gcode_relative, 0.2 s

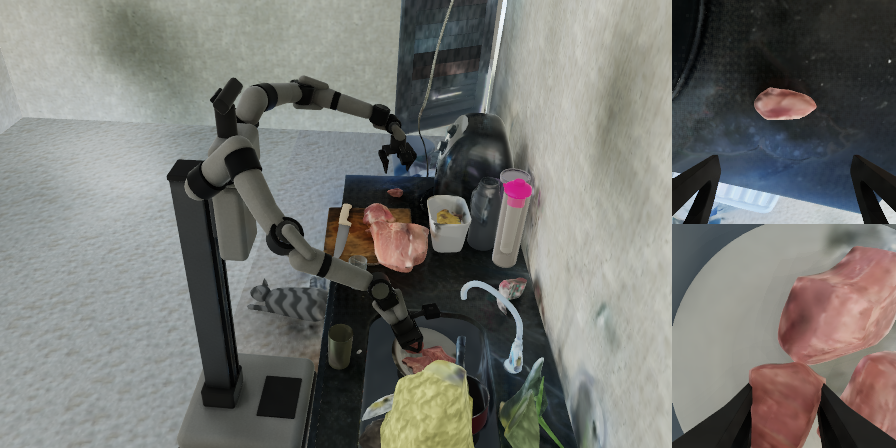R 577 -296 91, 43 16 -89, 36 -93 0, 38. L 482 420 263, 0 0 -100, -93 -37 0, 81. Camera 504 -1525 1339, -10 82 -56, 99 13 0

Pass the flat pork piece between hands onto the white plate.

T1 G91 G1 X0.1 Y0.0 Z0.5 A-0.4 B0.1 C0.0 S49.7
T2 G91 G1 X-0.3 Y1.6 Z-12.9 A0.0 B0.0 C0.0 S81.7
